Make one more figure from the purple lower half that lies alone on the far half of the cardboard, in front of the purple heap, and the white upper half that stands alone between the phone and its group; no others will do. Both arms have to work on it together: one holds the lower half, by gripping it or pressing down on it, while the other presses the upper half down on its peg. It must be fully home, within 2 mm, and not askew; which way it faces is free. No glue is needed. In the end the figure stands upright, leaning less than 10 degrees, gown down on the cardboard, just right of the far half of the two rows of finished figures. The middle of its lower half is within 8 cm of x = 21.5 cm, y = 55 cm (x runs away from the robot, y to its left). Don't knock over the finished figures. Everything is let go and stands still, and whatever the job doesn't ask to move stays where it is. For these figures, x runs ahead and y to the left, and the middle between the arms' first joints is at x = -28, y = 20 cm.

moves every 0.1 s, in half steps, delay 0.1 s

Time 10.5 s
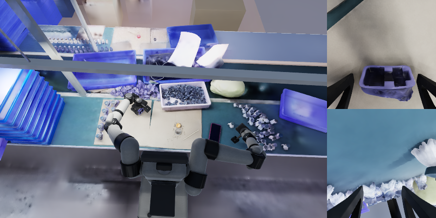C562 R652813381526577559428474564050e609714301 L456820421502599485440489421083e431732350

R484474501500490502500
R482476501500490502500
R478478503500488502500
R476480505500488500500
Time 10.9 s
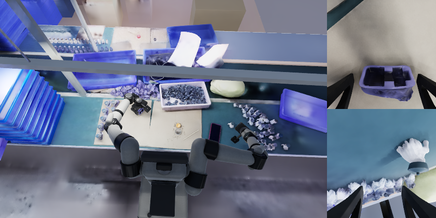C562 R648809381520577561424473559050e610710300 L456820421502599485440489421083e431732350

R476484507500488500500
R477486509500488502500
R477488511500488502500
R475490514500488502500
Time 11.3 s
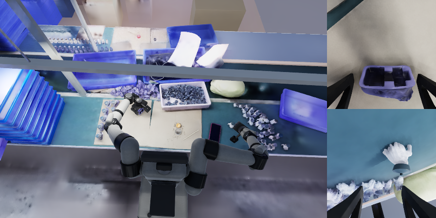C562 R643807382514577562419473552050e609709299 L456820421502599485440489421083e431732350

R475494518500488502500
R477498519500490502500
R485500515502494502500
R491506513502494502500
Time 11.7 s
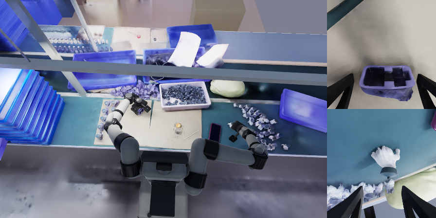C562 R639807384508578562416472546050e609709300 L456820421502599485440489421083e431732350

R497510512500492500500
R493512512500492502500
R490516507498492504500
R492516506498492502500
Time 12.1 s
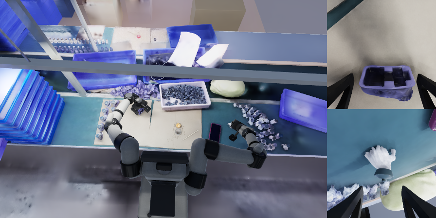C562 R638808387505577563414471542050e609712301 L456820421502599485440489421083e431732350

R496510506500494500500
R494510506500492502500
R496510504500490504500
R498510504500494502500
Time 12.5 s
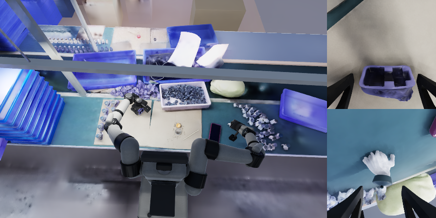C562 R638810388501578563412471537050e609715303 L456820421502599485440489421083e431732350

R496510504
R494510504e504516494
R498508506e504516494
R500514494
